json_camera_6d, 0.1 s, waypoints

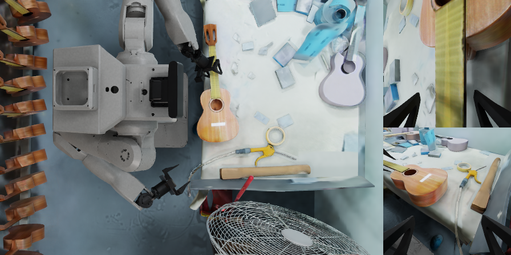R -43 215 1794, 78 -52 34, 56 83 -2, 89. L 114 -265 1932, 60 49 63, -75 9 65, 71. Camera 1992, 1 0 -100
{"right": {"position": [-0.043, 0.215, 1.794], "rotation": [0.272, -0.206, -0.940, 0.559, 0.829, -0.020], "gripper": 0.089}, "left": {"position": [0.114, -0.265, 1.932], "rotation": [-0.259, 0.869, -0.421, -0.754, 0.090, 0.651], "gripper": 0.071}}

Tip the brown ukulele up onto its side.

{"right": {"position": [-0.042, 0.215, 1.793], "rotation": [0.276, -0.208, -0.938, 0.562, 0.827, -0.018], "gripper": 0.089}, "left": {"position": [0.121, -0.260, 1.941], "rotation": [-0.266, 0.871, -0.413, -0.757, 0.077, 0.649], "gripper": 0.071}}
